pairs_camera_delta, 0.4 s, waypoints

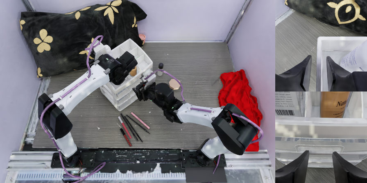R 2 -26 940, -65 -54 54, 74 -59 32, 42. L -180 -101 868, -63 -40 67, 74 -58 35, 26. Camera 966, -1 -49 -87

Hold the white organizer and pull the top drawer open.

R: position x=-10 y=-10 z=+5 rotation rx=+0.0 ry=-0.2 rz=+0.1 grip=+1 | L: position x=+0 y=+1 z=-4 rotation rx=+0.7 ry=+1.3 rz=-0.1 grip=-26
